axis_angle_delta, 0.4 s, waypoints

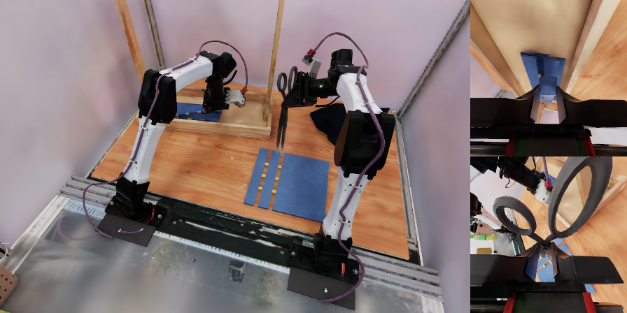R 414 -98 227, 18 87 -45, 71 -43 -55, 25. L 470 206 88, 21 4 -98, -97 -15 -21, 35. Camera -325 -133 810, 61 18 -77, 28 -96 0

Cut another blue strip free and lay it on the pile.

right position: 5.4 -0.8 -3.5; rotation: 0.29 0.62 -0.73 20.5; gripper: 0.0
left position: 1.5 -1.4 -3.7; rotation: -0.80 0.57 -0.17 11.1; gripper: 2.0
